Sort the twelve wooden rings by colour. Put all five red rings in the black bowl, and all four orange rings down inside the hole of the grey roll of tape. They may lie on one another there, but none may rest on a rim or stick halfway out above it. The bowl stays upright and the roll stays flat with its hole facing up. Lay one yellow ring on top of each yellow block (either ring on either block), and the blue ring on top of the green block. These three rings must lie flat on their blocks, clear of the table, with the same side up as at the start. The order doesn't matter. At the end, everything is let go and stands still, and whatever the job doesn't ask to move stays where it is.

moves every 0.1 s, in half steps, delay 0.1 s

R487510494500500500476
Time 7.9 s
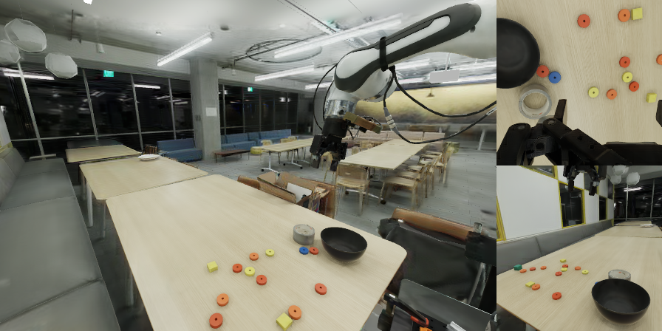C515 R563548410479597487416476451084e640470317

R473520488501500497476
R436548473503500495478
R402572459506502494488
R375594447506502492500
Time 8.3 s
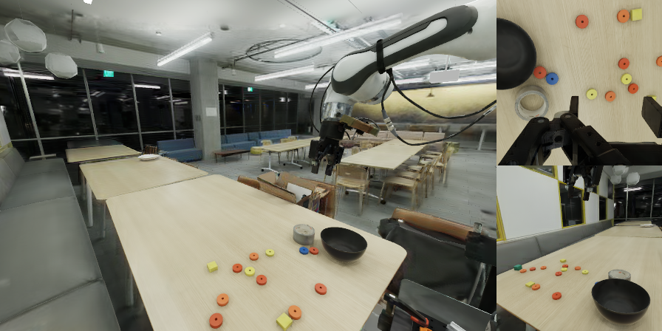C515 R556553407481597488416478450060e637469318

R362606441507502489500
R358612440507502489500
R359614444508502491500
R363616449508502491500
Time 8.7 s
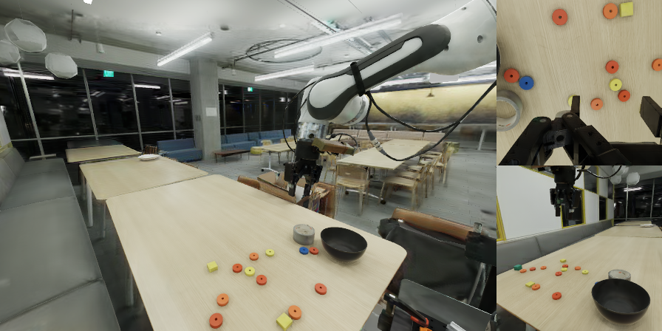C515 R535569396486599491416483449060e628470323

R366616452507502489500
R367616456509502489500
R361614458509502489500
R358616459509502489500
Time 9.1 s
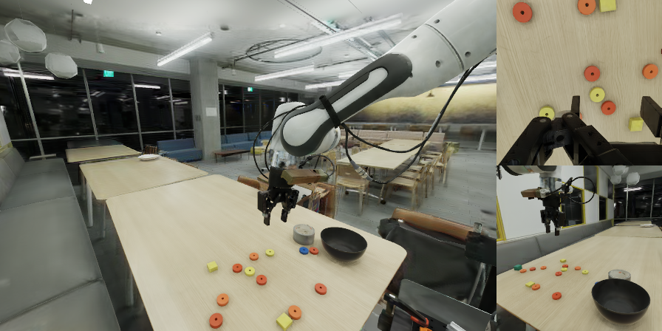C515 R516586386491599494415489449060e613472331

R354620461507502489500
R355624464507502489500
R356630466508502491500
R365632469508502491500
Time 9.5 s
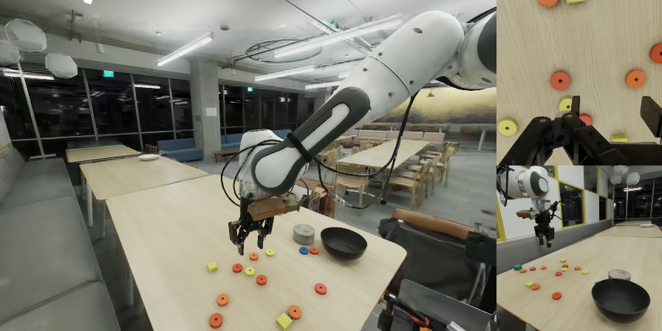C515 R497604378497600497415495448060e595480338

R375632473506502494500
R400620485506502494500
R423606496505504496500
R451578510506504498500
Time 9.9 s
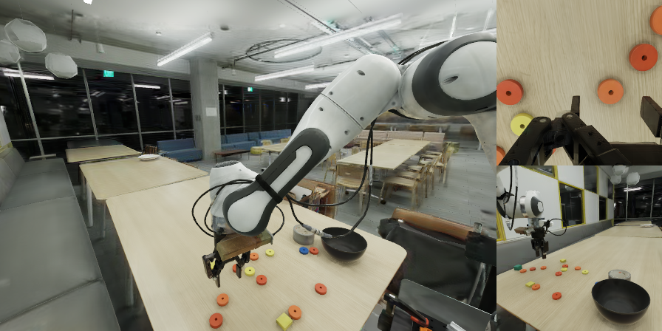C515 R483623371500600498414499448060e580492343

R468554517506502500500
R481526519
R486506515
R489496512
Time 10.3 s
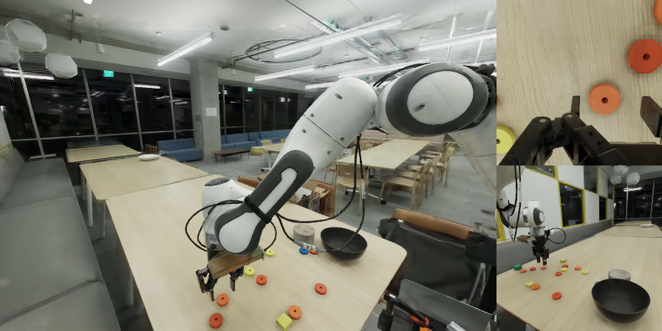C515 R481631372501600498414500449060e574498344

R491494510
R492496509
R494498508
R497500505
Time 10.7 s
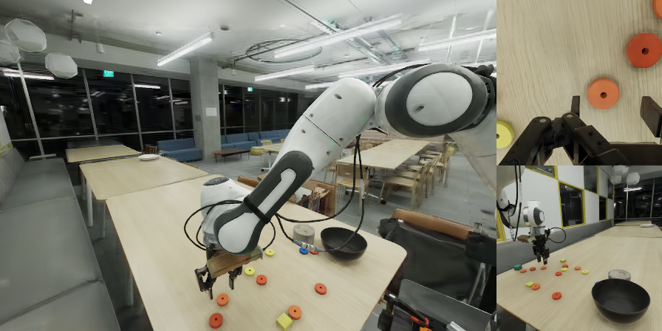C515 R479630373500600500414500449060e574498344

hold
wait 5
R502508499
R504516499
R506526500
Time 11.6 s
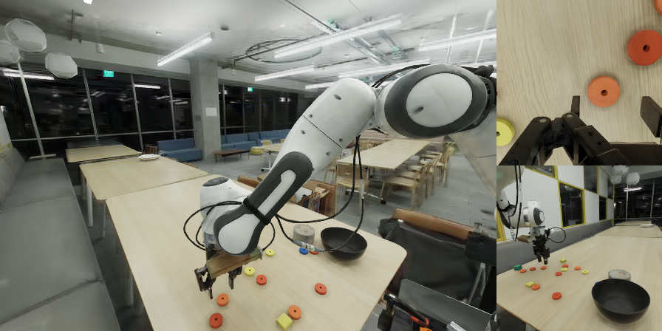C515 R479631373500600500414501449060e573499344

R508532499
R508530499
R506528498
R506520498
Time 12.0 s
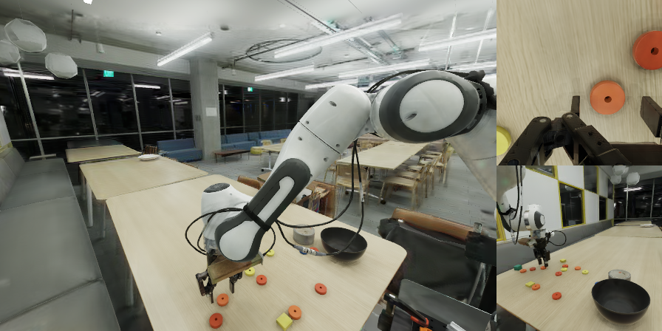C515 R480635373501600500414501449060e572500345

R504514499
R502506499
hold
hold
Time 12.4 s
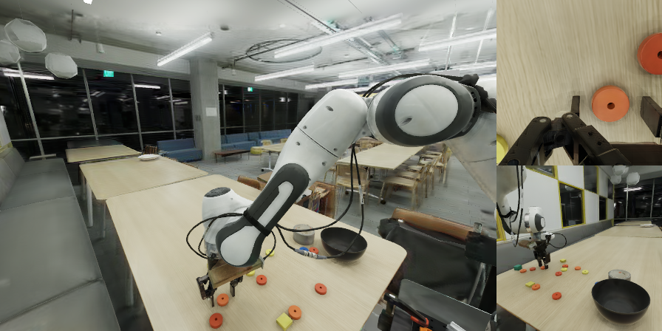C515 R480637373501600500414501449060e571501345

hold
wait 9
R504496499500500500460
R504496499500500500460
R504494499500500500460
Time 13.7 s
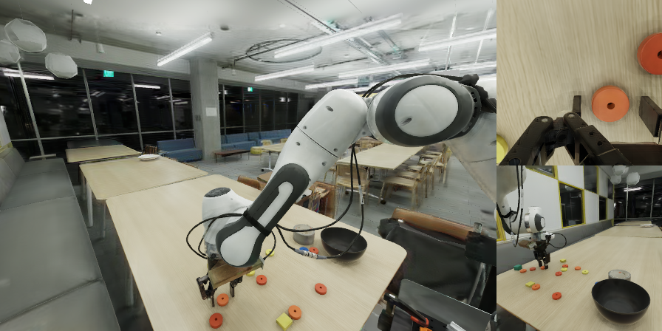C515 R480637373500600500414501449048e571501345

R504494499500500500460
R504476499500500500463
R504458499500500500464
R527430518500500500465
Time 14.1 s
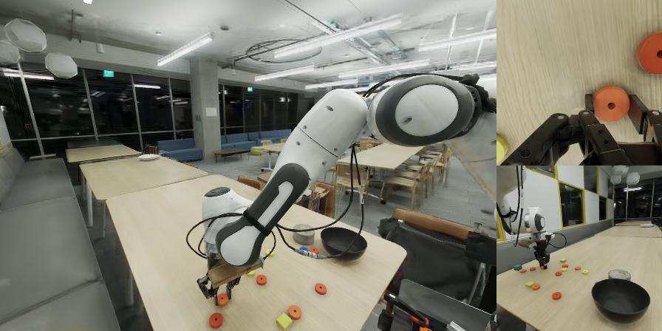C515 R480636373500600501414500449036e572500345

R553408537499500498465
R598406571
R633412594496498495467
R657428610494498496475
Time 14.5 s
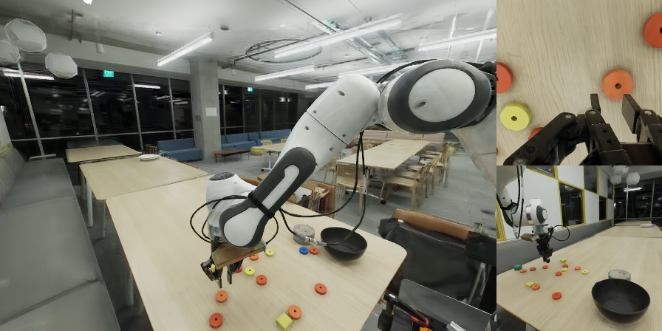C515 R485625384499600503413501450017e578494345

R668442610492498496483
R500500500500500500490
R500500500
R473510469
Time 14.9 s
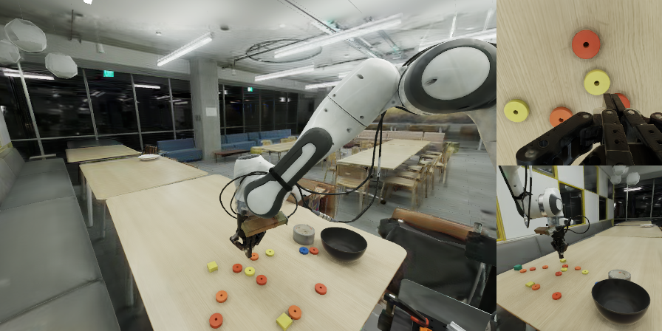C515 R498619397500600504413502452000e586488347

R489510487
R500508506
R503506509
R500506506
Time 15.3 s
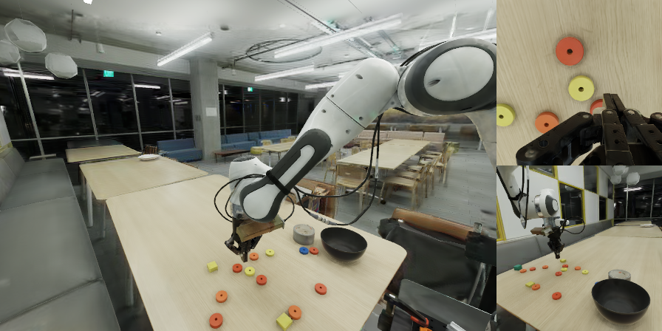C515 R497619395500600505413502451000e585489346

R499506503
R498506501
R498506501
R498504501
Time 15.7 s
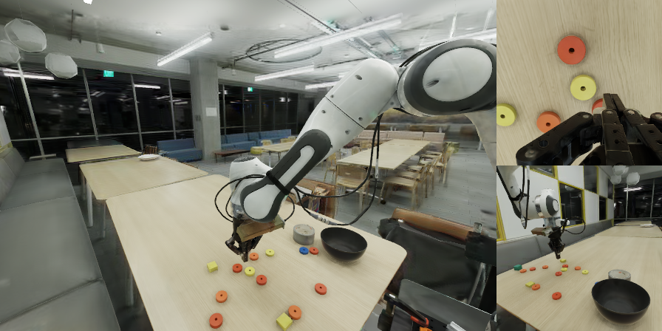C515 R497620395500600505413502451000e585489347

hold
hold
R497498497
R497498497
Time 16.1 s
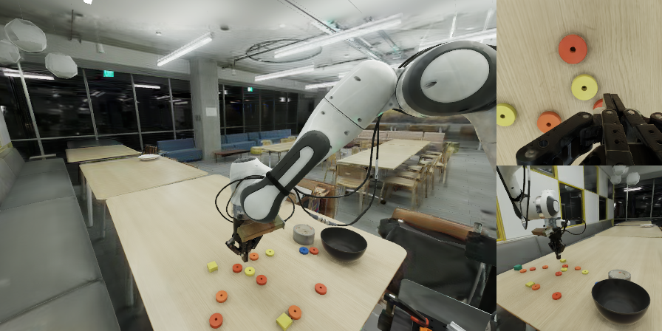C515 R497620396500600505413502451000e585489347

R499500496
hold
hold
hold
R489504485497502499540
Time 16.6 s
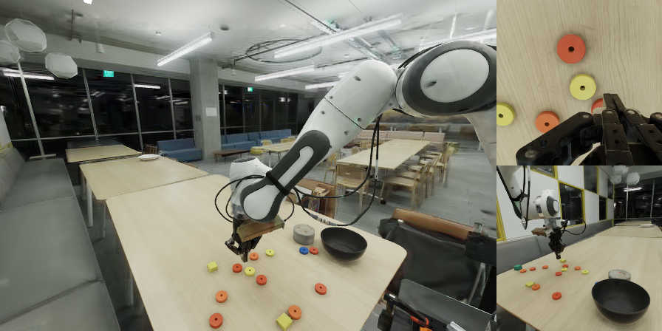C515 R497620396500600504413502450000e585489347

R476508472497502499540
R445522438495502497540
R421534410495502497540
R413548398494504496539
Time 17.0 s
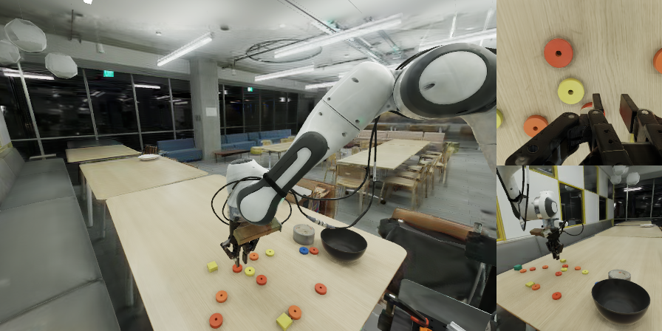C515 R491622389498600502414500449030e582492347

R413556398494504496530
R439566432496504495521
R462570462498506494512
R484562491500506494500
